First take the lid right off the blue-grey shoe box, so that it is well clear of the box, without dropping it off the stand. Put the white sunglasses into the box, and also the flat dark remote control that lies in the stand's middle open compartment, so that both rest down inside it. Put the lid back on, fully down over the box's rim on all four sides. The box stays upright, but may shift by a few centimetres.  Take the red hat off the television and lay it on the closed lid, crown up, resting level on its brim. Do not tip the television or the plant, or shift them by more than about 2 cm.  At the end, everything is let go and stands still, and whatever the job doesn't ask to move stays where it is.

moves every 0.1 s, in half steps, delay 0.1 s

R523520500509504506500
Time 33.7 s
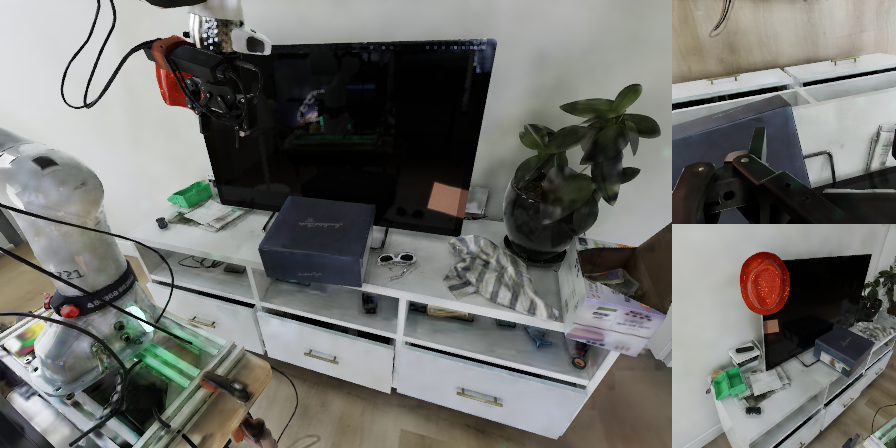C533 R437555411478597506413478545086e361477329

R544540499516508514500
R582574498529516524494
R608600503538520535494
R630618504544524541491
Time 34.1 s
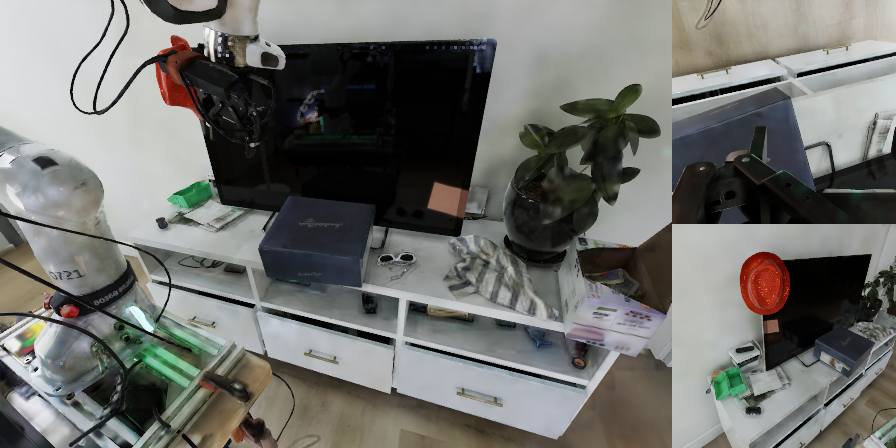C533 R443560410473595516417468546083e366476331

R642626505543524542500
R650622505539524539493
R627590503523516526500
R615582499514510519500
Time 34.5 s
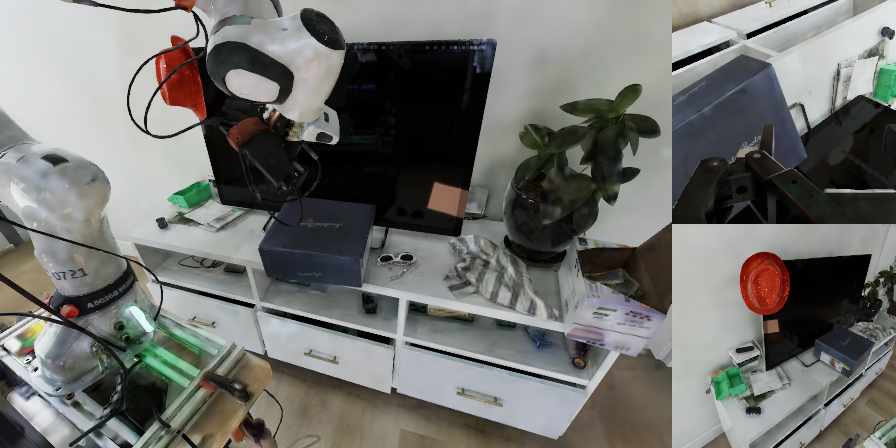C533 R458577410457577546435438544075e385470344

R598564502511504514500
R603566502515506517500
R597570496511506514500
R614596490521508522500
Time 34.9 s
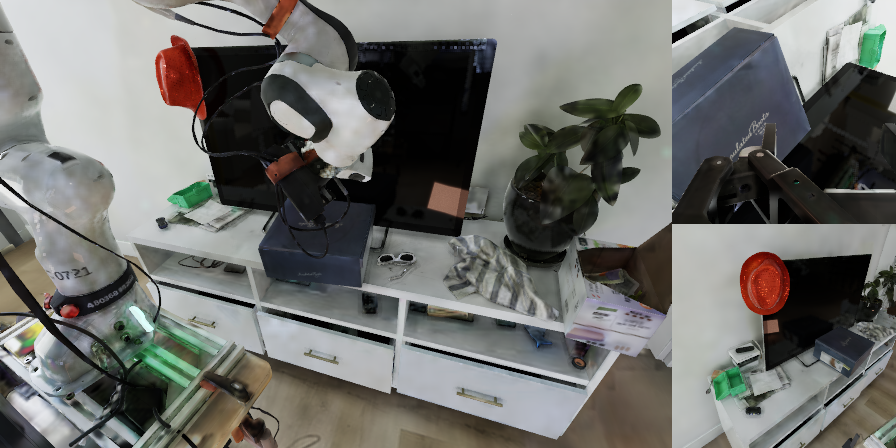C533 R470584412453567558445427540073e404471373

R630620489529512531492
R645638487538516538492
R655652483543518542490
R656652485548516543500
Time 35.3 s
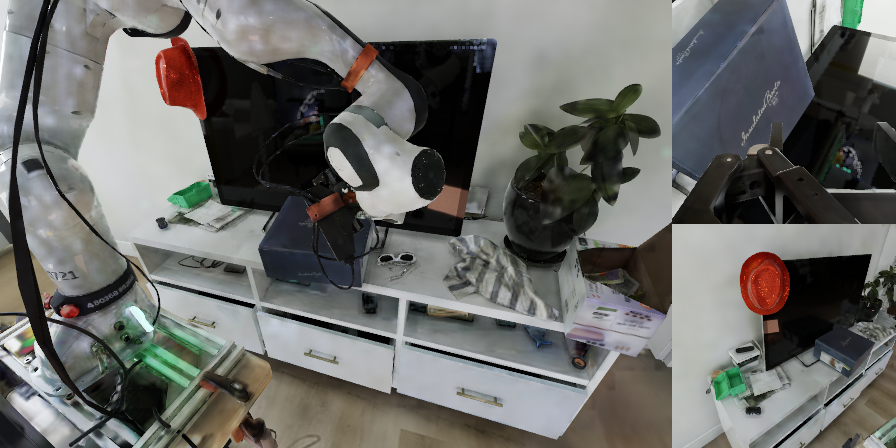C533 R487598411452550572460414533065e429491391

R648644492550516542493
R644636497550514542500
R616634515546512540493
R589634529543510535500
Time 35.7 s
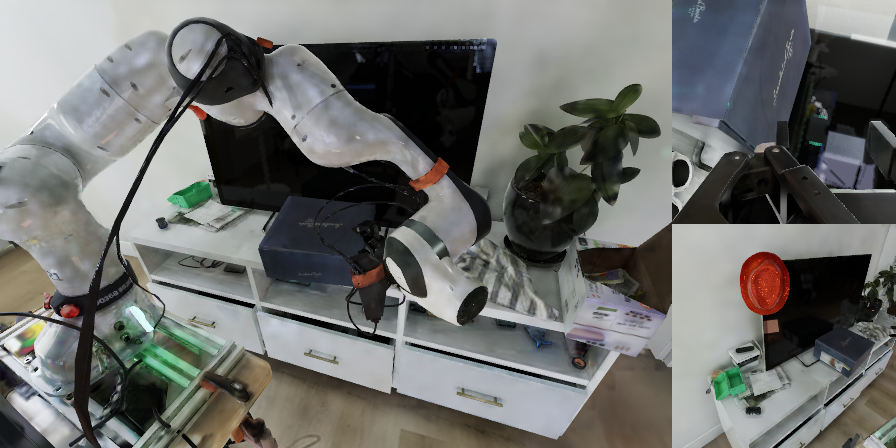C533 R506620410457521588483403515058e455525382

R556626545536506527500
R530618552531504523500
R516592544525500517500
R512568535519500512500
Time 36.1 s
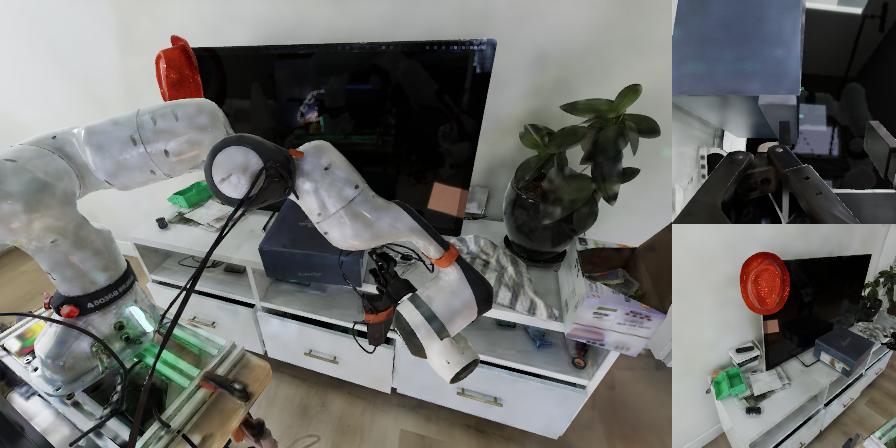C533 R513638415462502592496400501055e461552370

R513534518513498506500
R517508504509498504500
R520490497506498501500
R518484496
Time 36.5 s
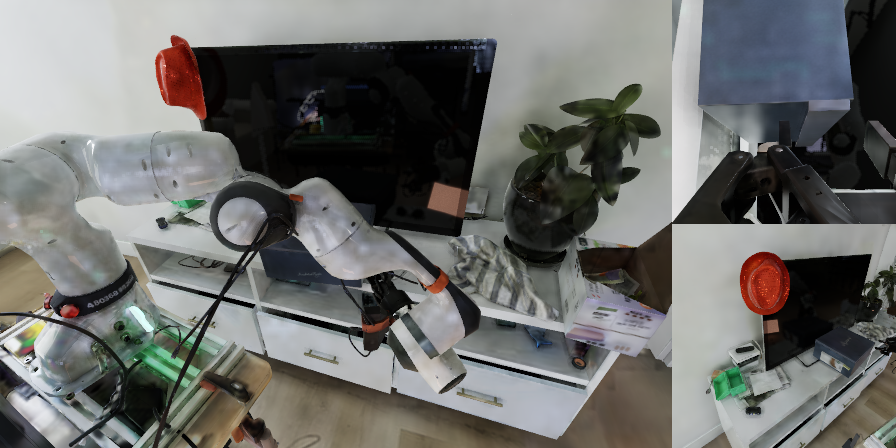C533 R512649420462494592501400494055e459567367

R517484497
R512486497
R508492497
R503496498
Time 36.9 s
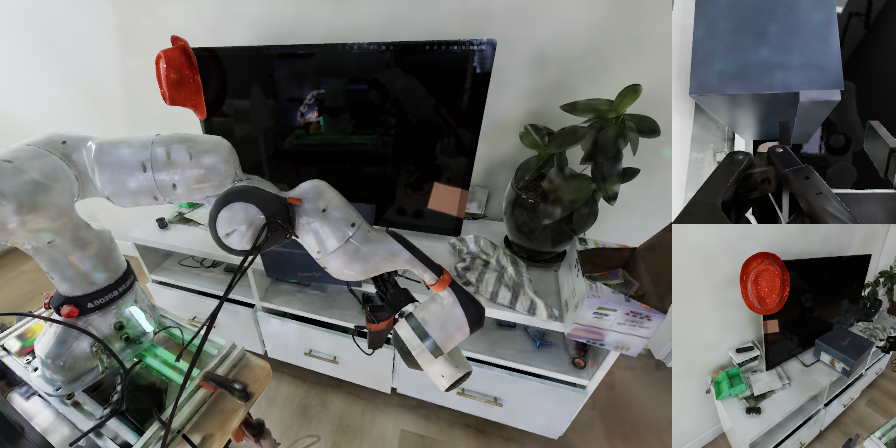C533 R514647420461493592501400493055e459569366

hold
hold
hold
hold
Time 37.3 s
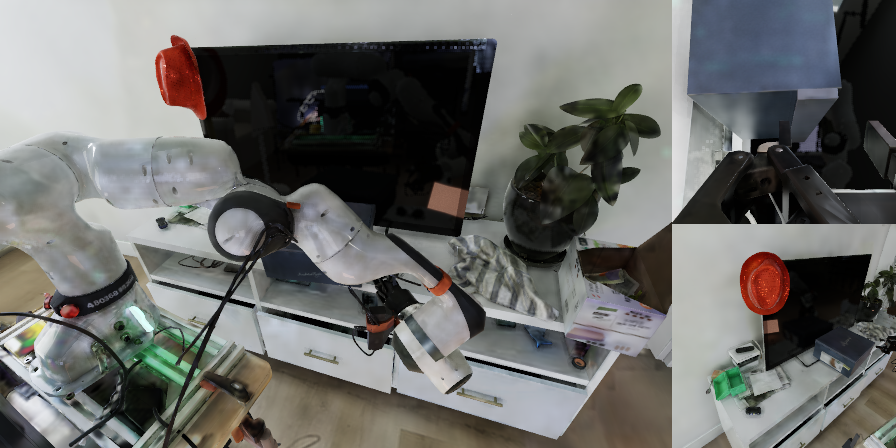C533 R515647419462492592502400492055e458570365

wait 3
R494498518
R490496532
R488496533
R486498537
R487496536
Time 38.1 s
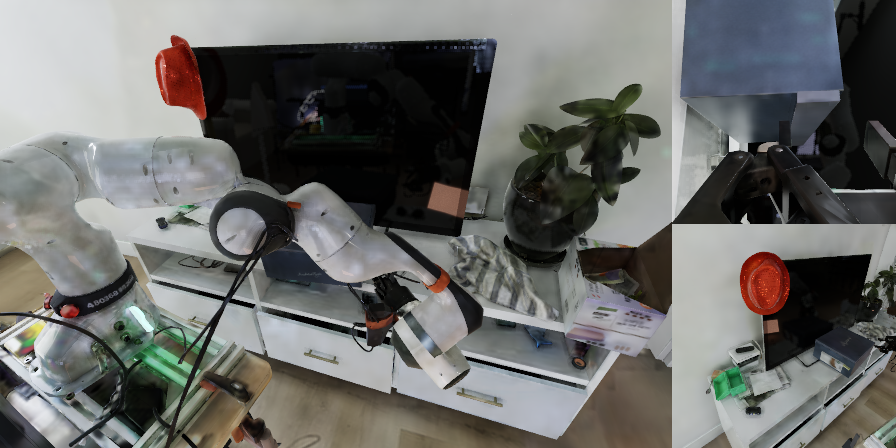C533 R514647422461491591502400491055e458570367

R489496535
R493498526496504498500
R493498523496506498500
R494500520495506496500
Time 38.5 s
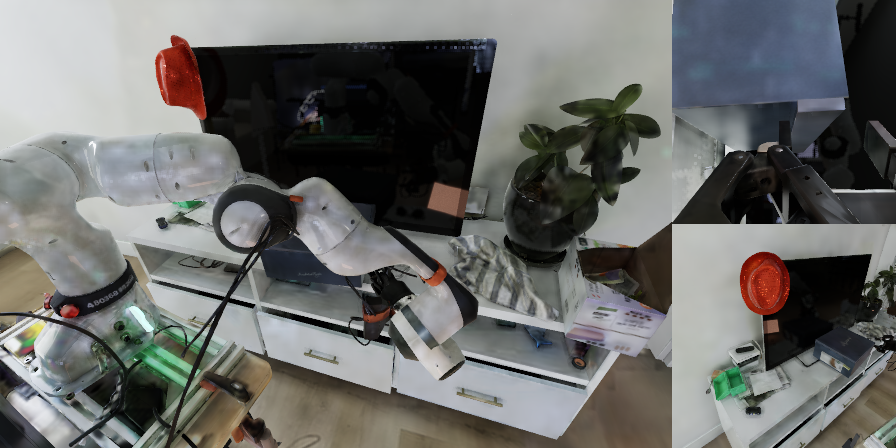C533 R512646426460490591504401490055e459569369

R494500520497506495500
R492500521497504495500e509458511
R492500524497504495500e507458512
R488502519495504496500
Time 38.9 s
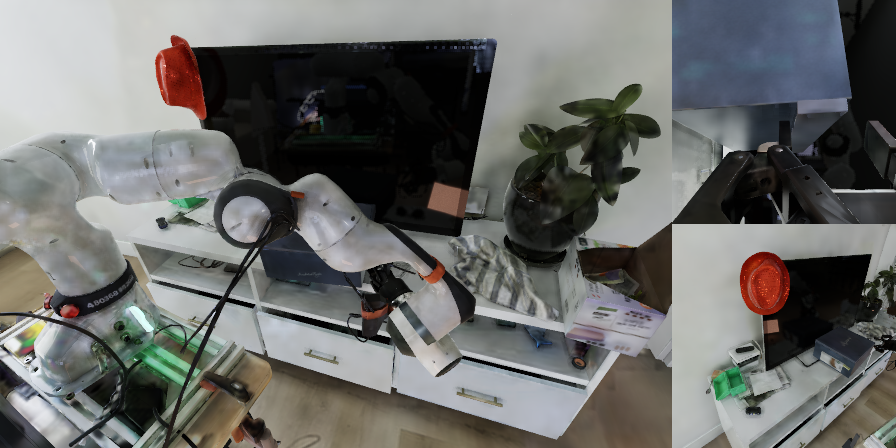C533 R512646429461489591504401490055e459567370

R487502510495502496500
R488502503494502494500
R488504500494500494500
R488504500494500494500
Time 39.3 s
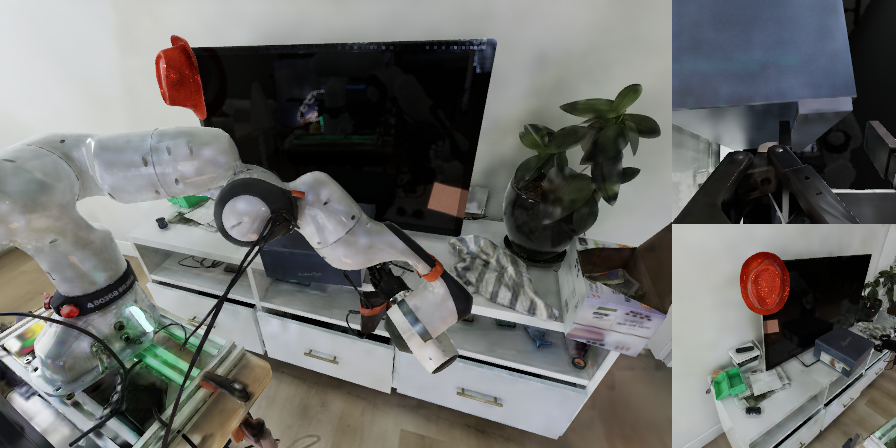C533 R512645431462489592504401489055e459566371

R488504500494500494500
R488502500495500496500
R488502500
R490506499
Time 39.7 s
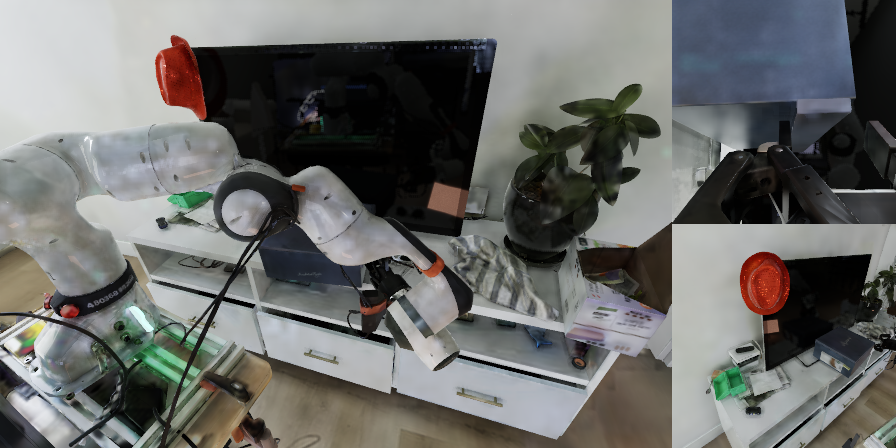C533 R512645431462491592501400491055e460563371

R491508501
R494508501
R497506502
hold
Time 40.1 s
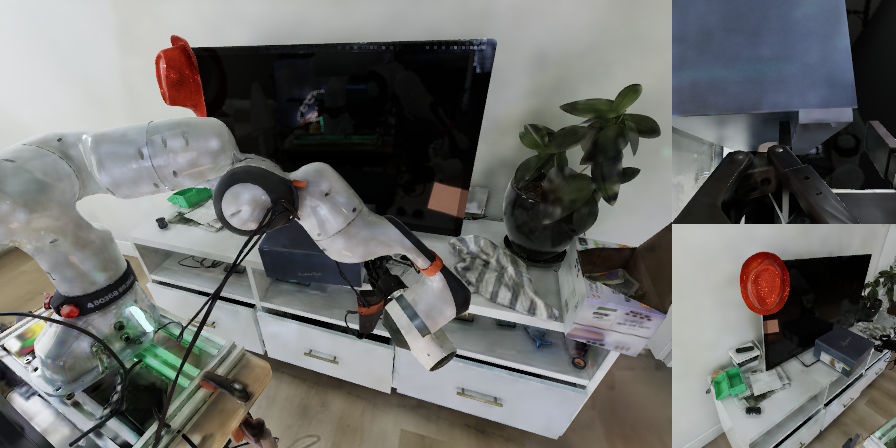C533 R510646430462492592501400492055e460562372

hold
hold
R501500502500500500460
R499500503500500500460
R499500503500500500460
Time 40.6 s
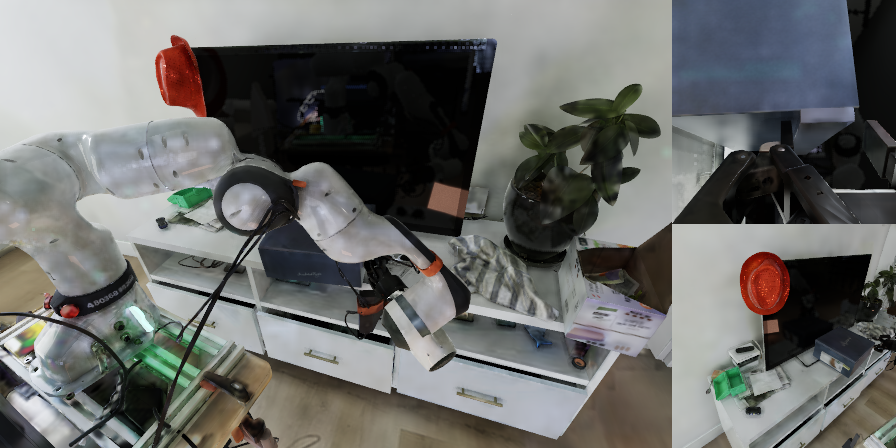C533 R510646431462492592501400492048e460562372

R499500503500500500460
R501498502500500500467
R500500500501500502468
R500500500501500502468
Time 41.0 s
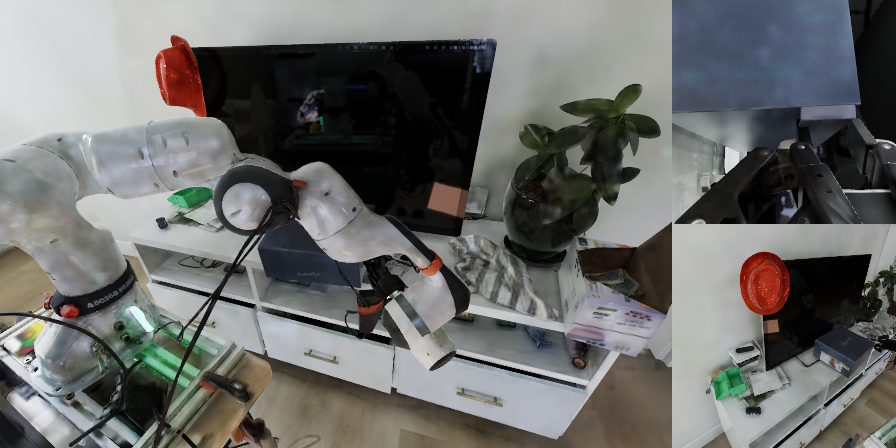C533 R510646431462492592501400492032e460561372

hold
R502488499
R501476497
R502464496
R501454494
R502446492
R502440492
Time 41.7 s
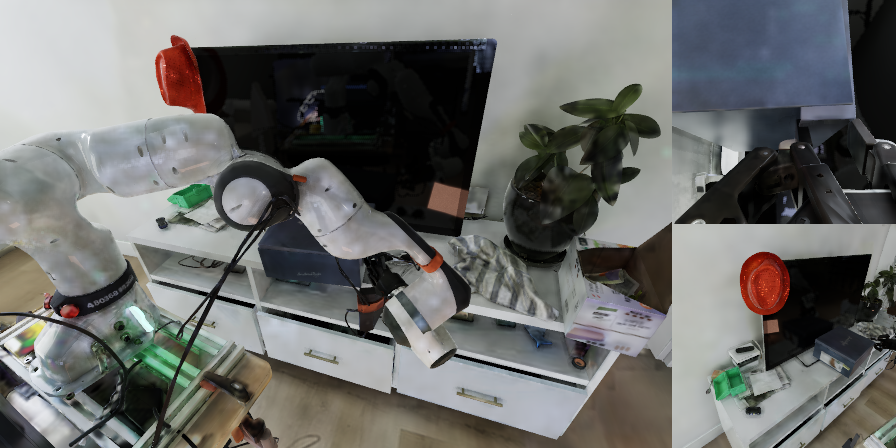C533 R511644431462493592501400493032e460559373

R500426488
R499412487
R498390485
R497372483
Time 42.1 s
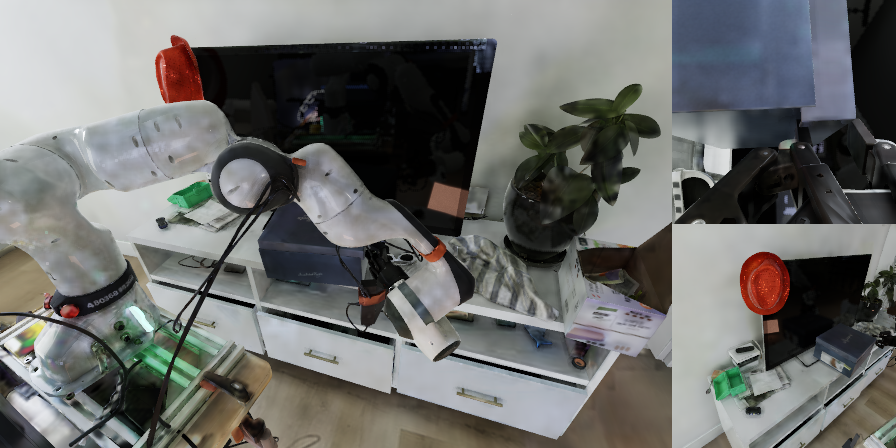C533 R512638431462494592501400494032e461552374

R492372484
R489380483e494398490
R489414486e494424487
R488446489
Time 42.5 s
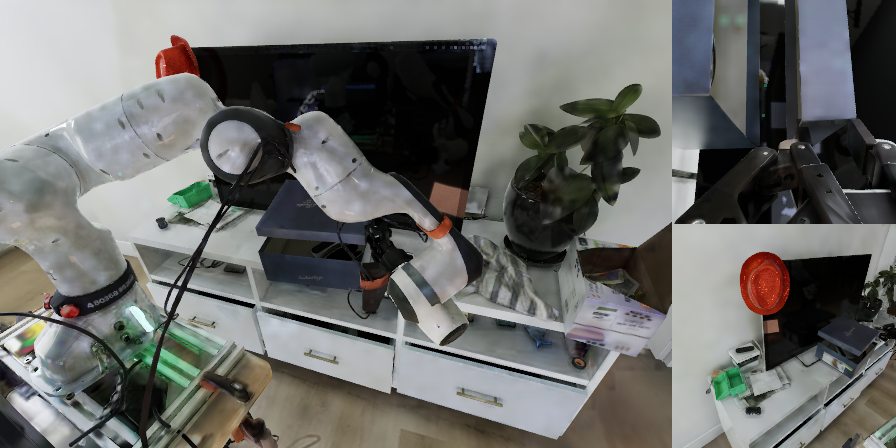C533 R512624430462494592500400493032e460541375

R489470490503500505490
R492482491503500505490
R495486492
R500486493
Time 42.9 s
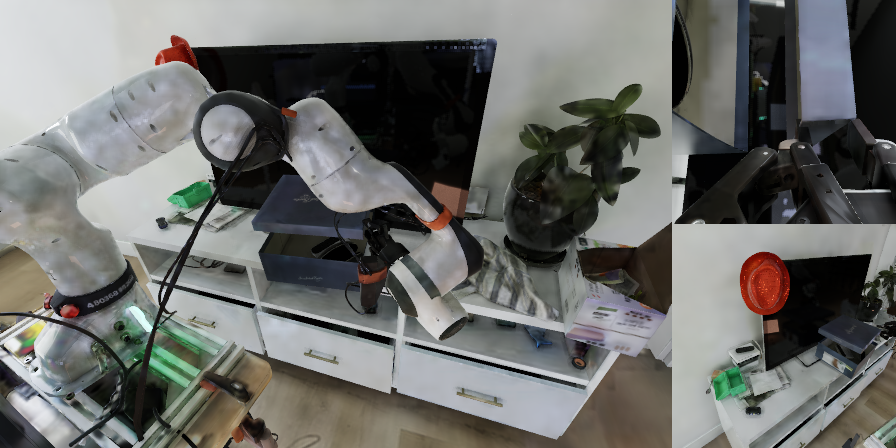C533 R511620429461493592501400493032e460537374

R503486493
R504488495
R502492499
hold
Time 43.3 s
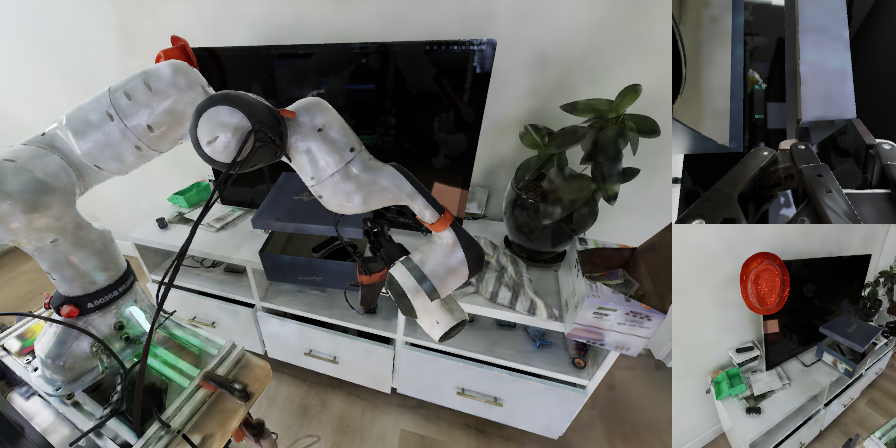C533 R511619428462492592501400492032e460536373

hold
R498502501
R498504501
hold
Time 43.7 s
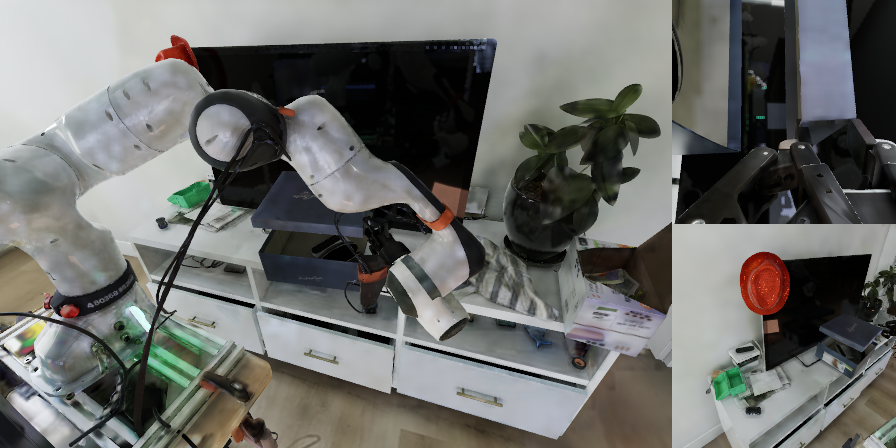C533 R511618428462492592502400492032e460535373

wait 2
R474494504
R448486507
R409472512
R380460516
R362452520
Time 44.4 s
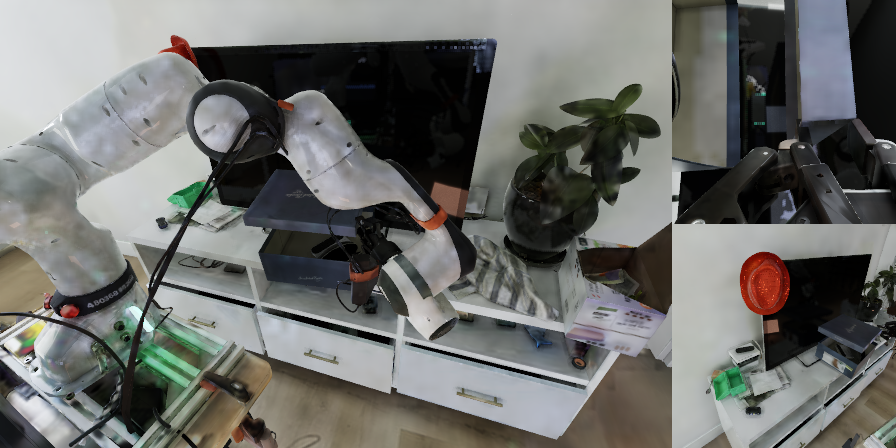C533 R504617429461491591504400492032e459531375

R353452526499504494490
R344460534499506494490
R338470540497506492490
R331484547497506492490
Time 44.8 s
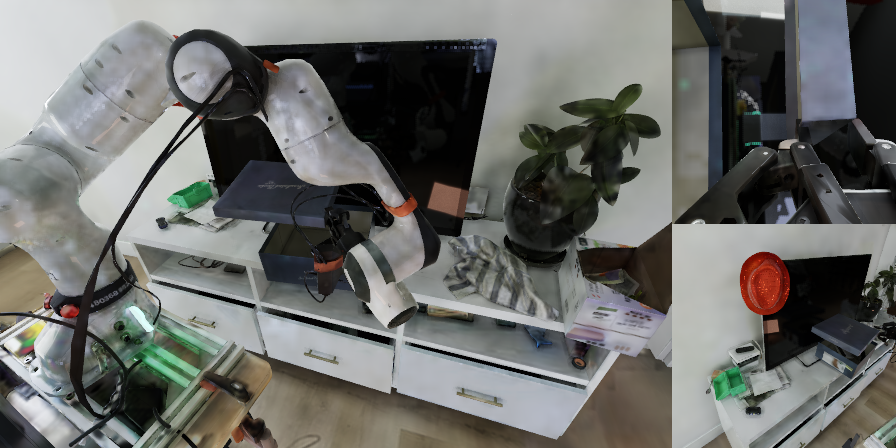C533 R484612434460488591505401489032e454518380

R328492553497504492490
R329498558499504494490
R333500562500504493490e455438526
R339502563500506493490e457448525
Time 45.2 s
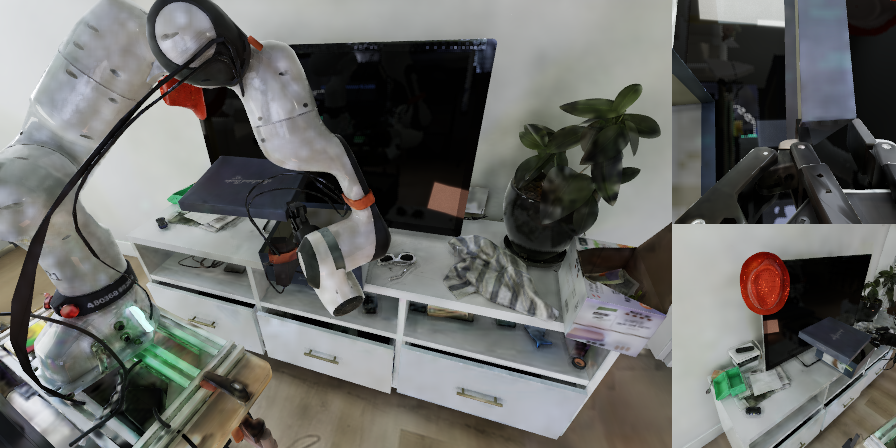C533 R457611442459487590506401488032e448508386

R346502563499508491490
R349502561499508491490
R349504561499508491490
R359516557499506491490
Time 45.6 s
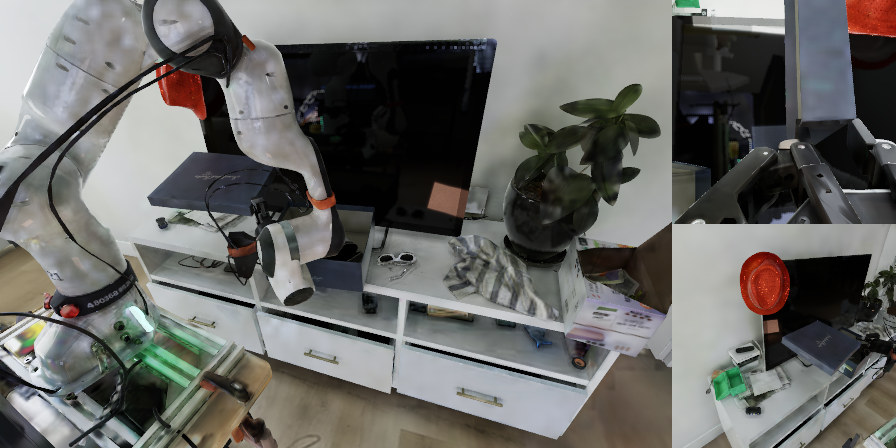C533 R432611451459485590506401486032e443504391

R370530553499506491490
R394554545499504491490
R415578537499504491490
R441610527499506494490
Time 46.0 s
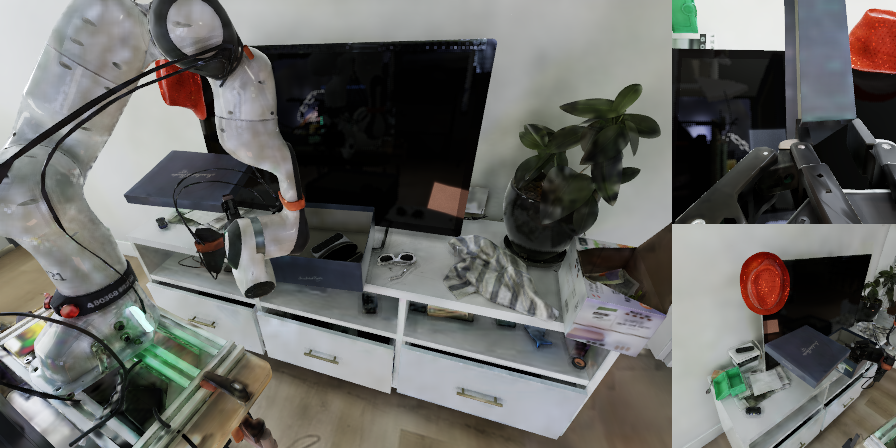C533 R411613459459484590505401485032e441505398

R459634521499506494490
R479662515500506496490
R494682513501504494490
R500690512501504494490
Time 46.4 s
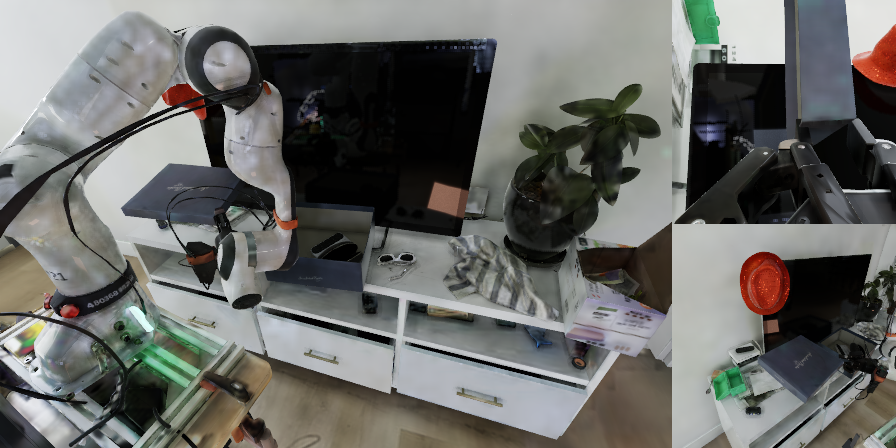C533 R404627461460485590505401486032e445518403

R502692511501502494490
R499672510501502494490
R498650508503502493490
R498616508503502493490
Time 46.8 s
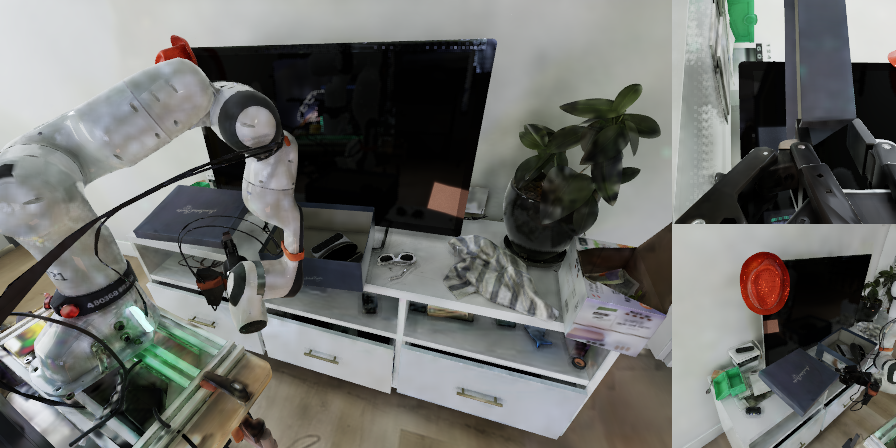C533 R404649461460485591505401486032e450540406

R501590509503500493490
R501570509501500494490
R503560508501500494490
R501556506
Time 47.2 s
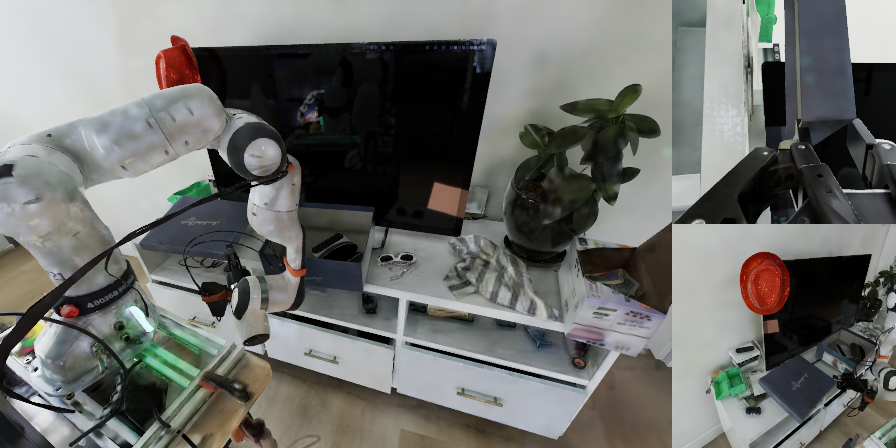C533 R403660462460485591505401486032e450552406

R500558504
R499558503
R497560502
R497550502
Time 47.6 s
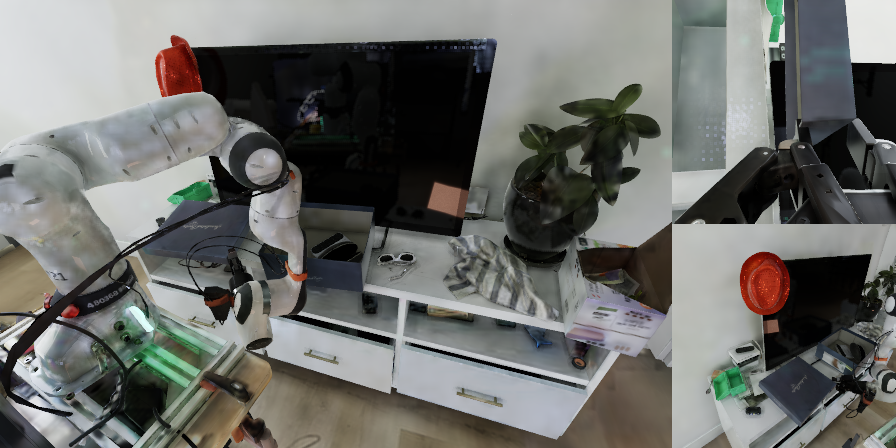C533 R404664462460485590504401485032e450557406

R497540502
R498532504
R499526503
R499520503
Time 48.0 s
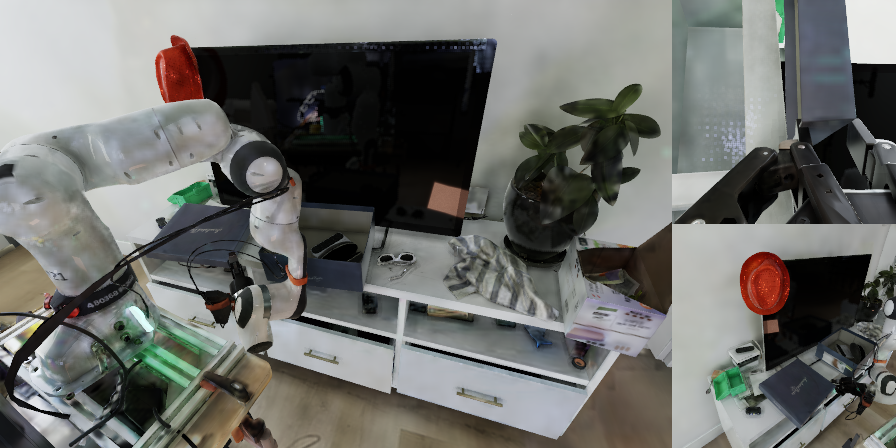C533 R403668462460485590504401485032e450560406

R498514501
R500508500
R501504497
hold
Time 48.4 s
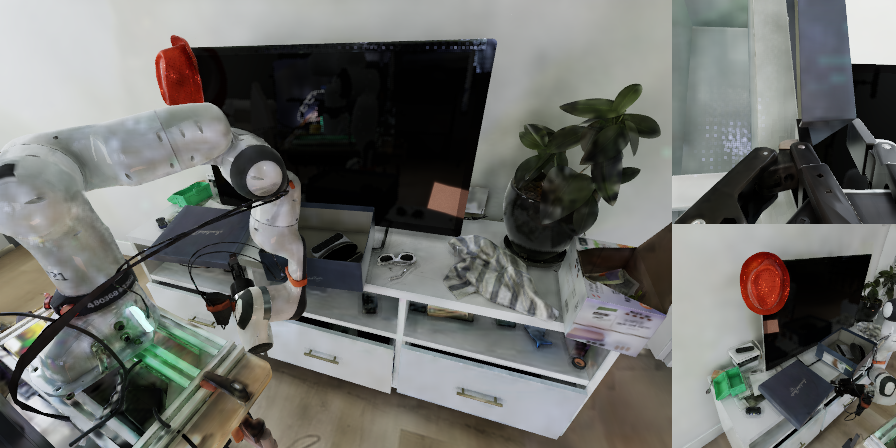C533 R403670463460485590503401485032e449562406

hold
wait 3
R501498497499502498522
R502498496499500498522
R502498496499500498522
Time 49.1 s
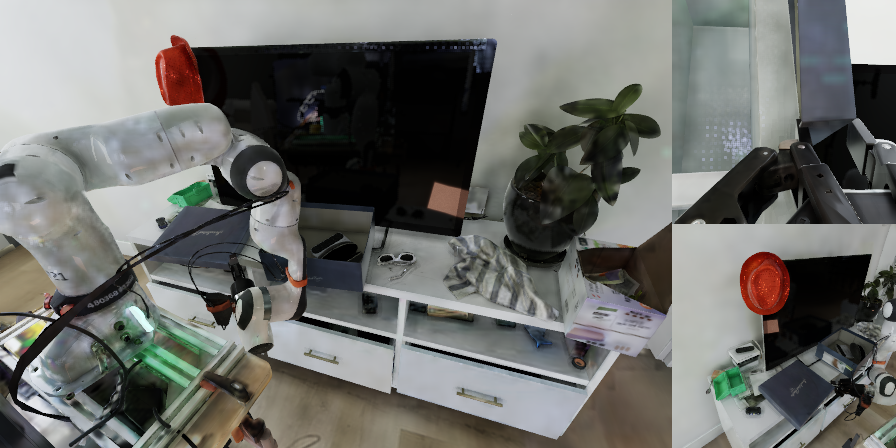C533 R403670463460485591503401485035e449562406

R501498497500500500515
R499498498500500500506
R500496500
R507500481
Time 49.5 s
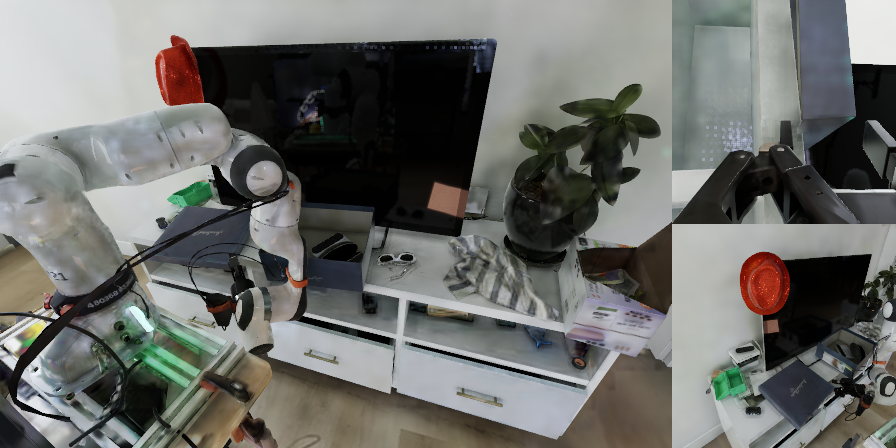C533 R404670462460486591502401485053e449562406

R516504462
R542518443499504487506
R560532430497504476506
R588554422495508458515
R612568418495510447510
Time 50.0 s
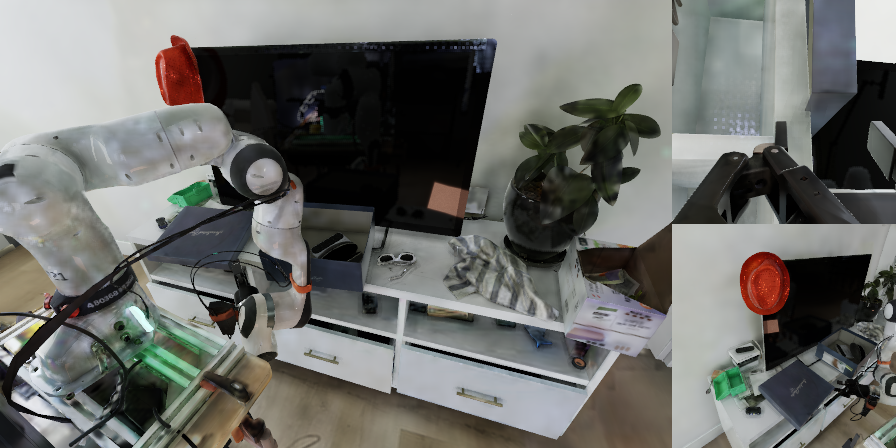C533 R409674455461491592494401488060e450562404

R628580422491512437519
R636592427486512433510
R642594437482514433512
R646592447480514434500e519502455
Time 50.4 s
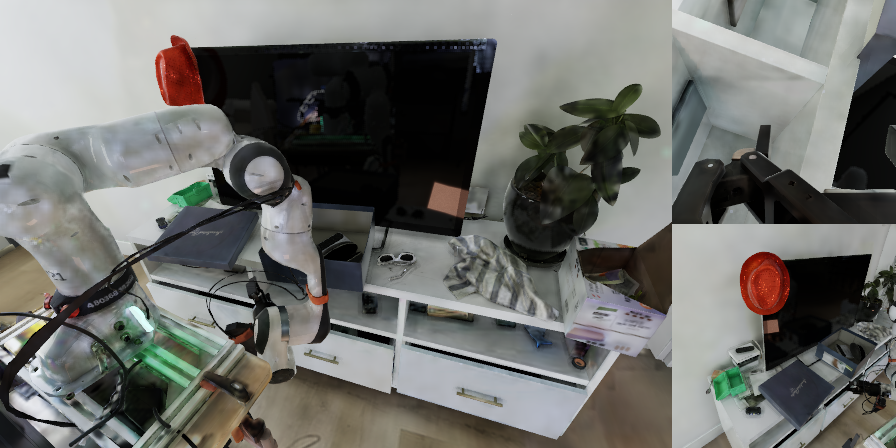C533 R426683443466505594467406493080e453562399

R652586459478516438500e517498459
R658582465475518440500
R664578468473520441500
R667576469471520443500
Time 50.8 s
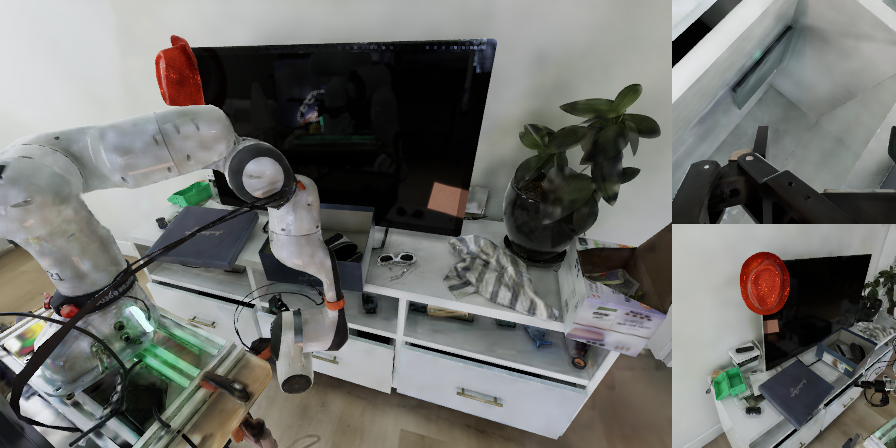C533 R452696435482527595435424509083e455561394

R665566470470520441500
R664558468471520438500
R660542469471520435500e504496488
R657530468470518434500
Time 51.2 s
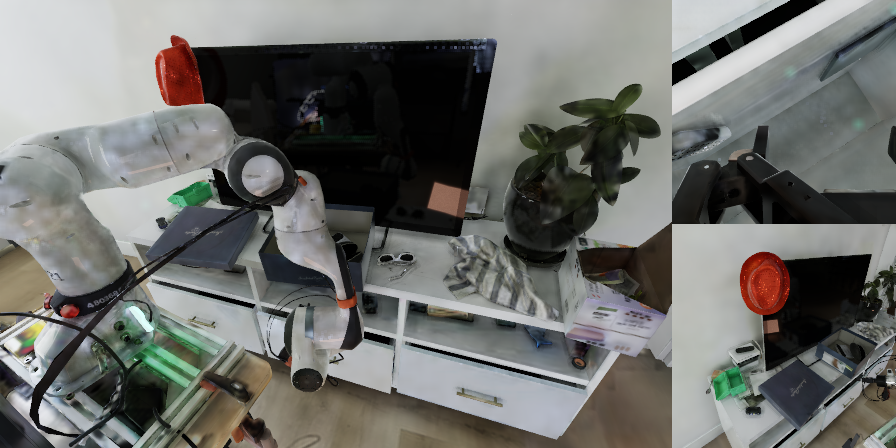C533 R477705431504542590417451526083e455560394

R644518469471518438500
R631510472474516443500
R602508479479514454500e488508526
R579508483482510464500e480518543
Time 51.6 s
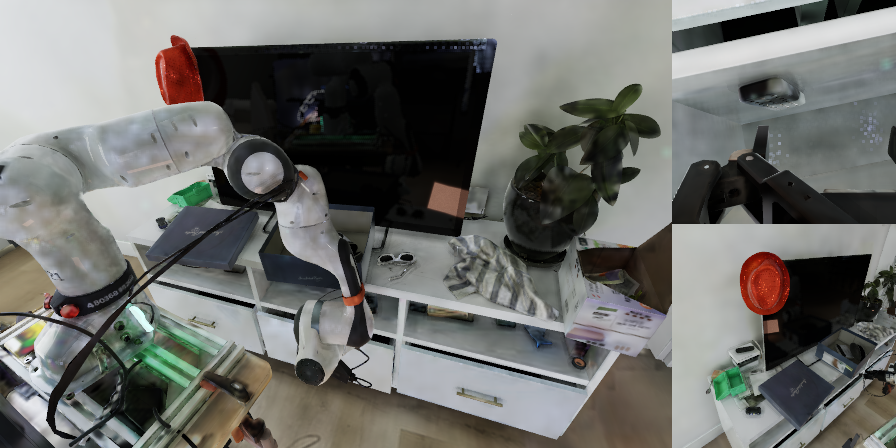C533 R498706427527549583410483539083e455559394

R546514490486506478500
R519516500491500489500
R501518502
R497520495
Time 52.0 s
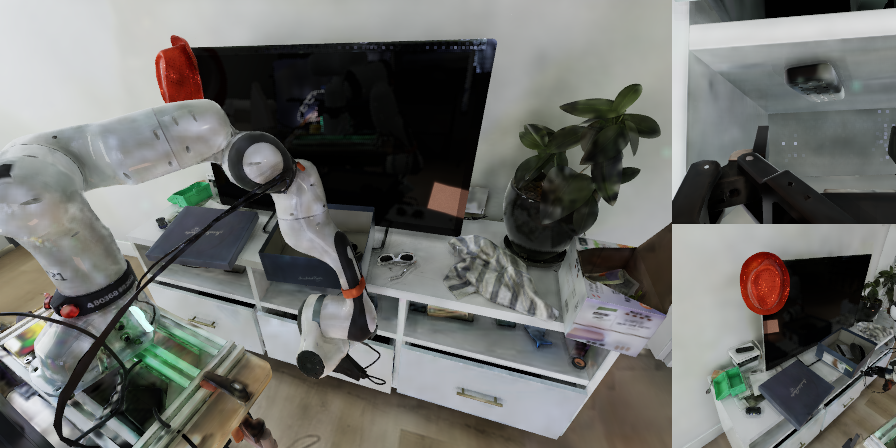C533 R506705426535550579410496543083e453559399

R498520489
R498520489
R499518494
R502512499
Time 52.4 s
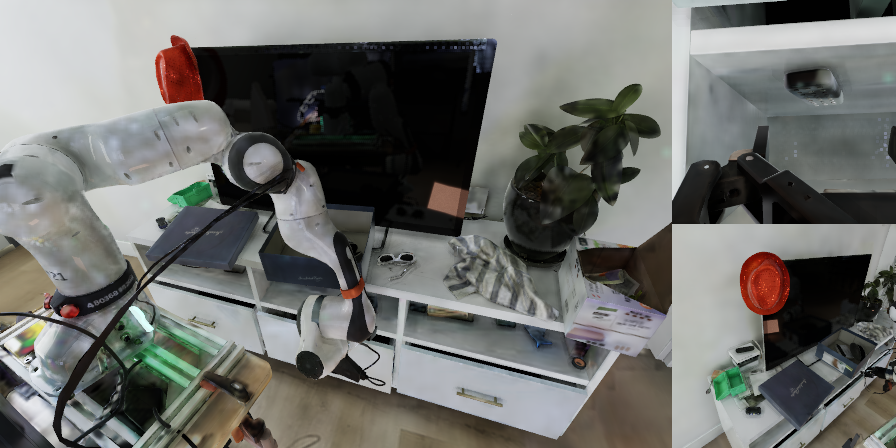C533 R506706425535551579410497543083e453560400

R504506502
R505502504
R504498502
hold
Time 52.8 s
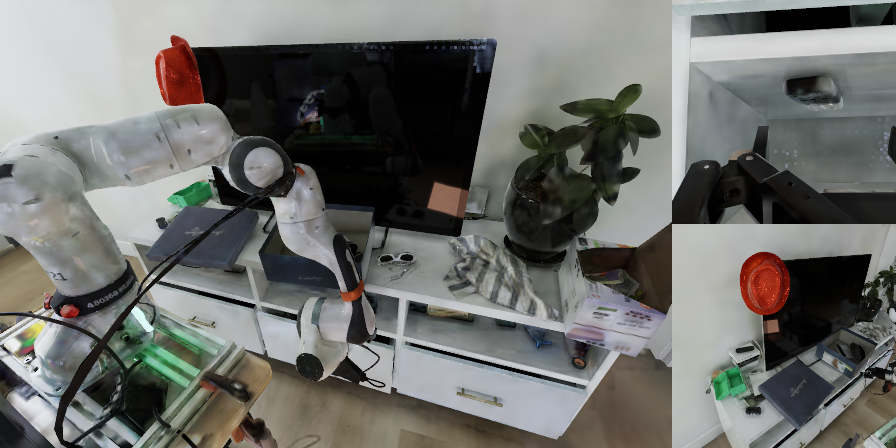C533 R506708425535551579410497543083e453561399

hold
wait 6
R507510522503502501500
R514522541
R525536562503504501500e470550535
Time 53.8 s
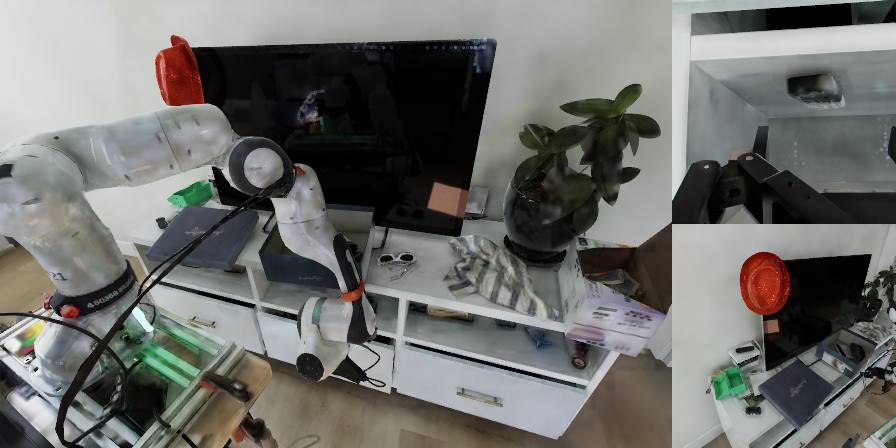C533 R506707426536550579410497543083e452562400

R531552572500506500500e461566543
R523554563
R520560570498502504500
R526560568499502503500
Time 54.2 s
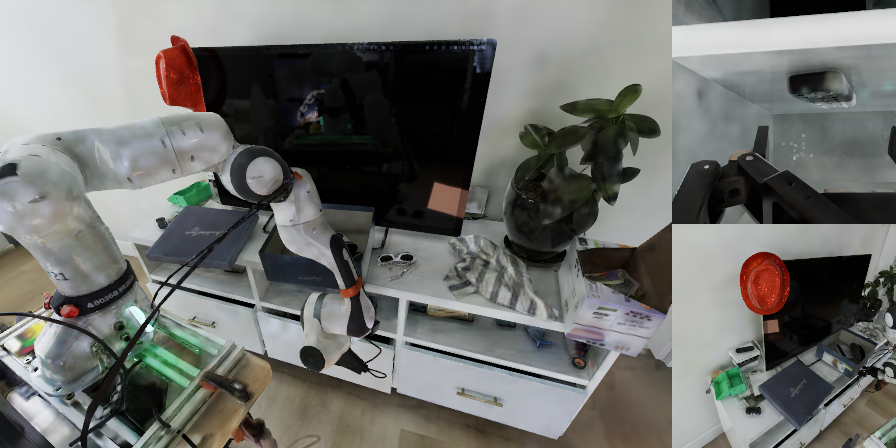C533 R510711436540547579411497546083e449567403

R530552559
R527548551e470562509
R525542543e472554508
R523538540
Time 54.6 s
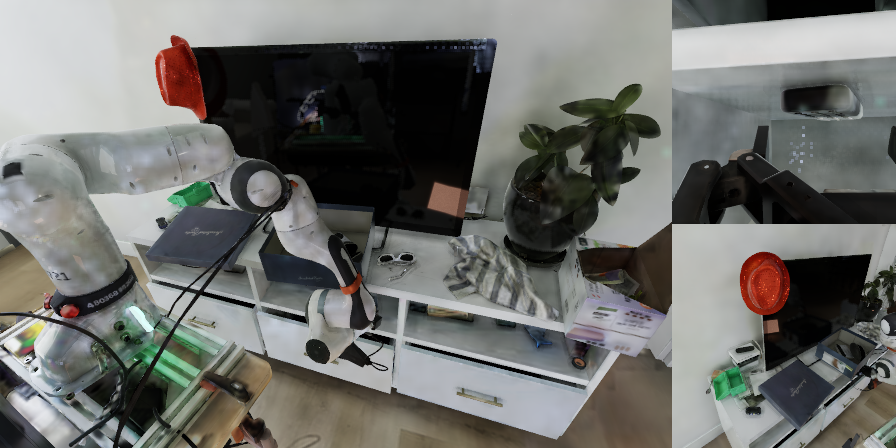C533 R513716444541546579412497547083e446574404

R522536538
R522534538
R514530534
R505526530
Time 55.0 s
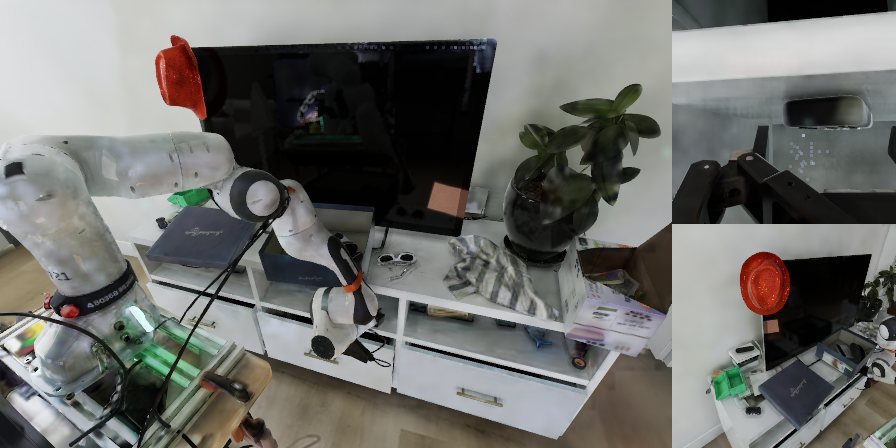C533 R516719449541546579412497547083e444579404

R492522524495496503500
R484518520495496503500
R478516514495496503500
R473514510495496503500
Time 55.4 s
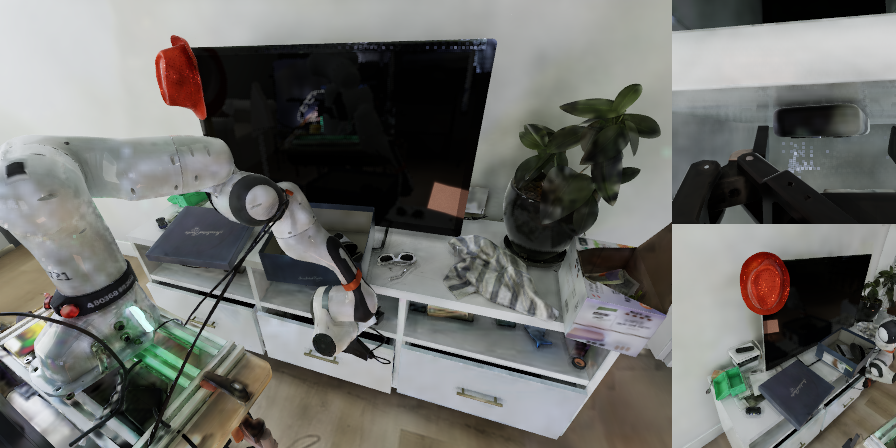C533 R516720452540546579411497546083e443581405

R468512506495494503500
R462510503497494502500
R462506503497494502500
R462502503497494499500
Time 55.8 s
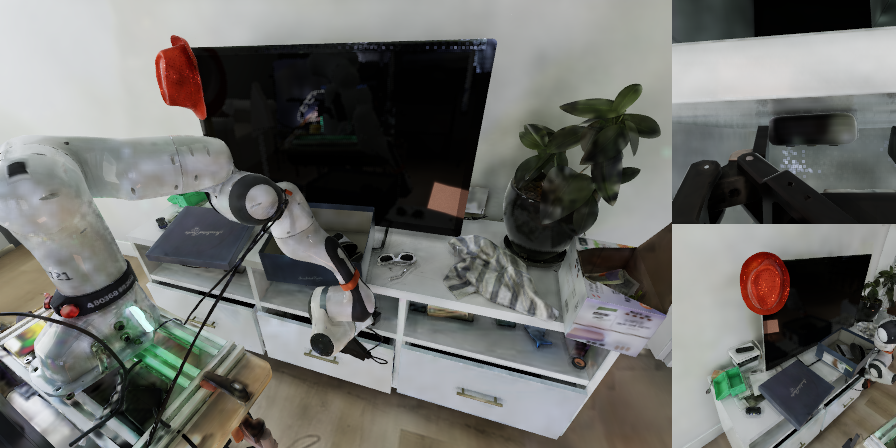C533 R513722452538547580411496545083e442582406

R477500505497494499500
R492498505
R500496507
R506496506
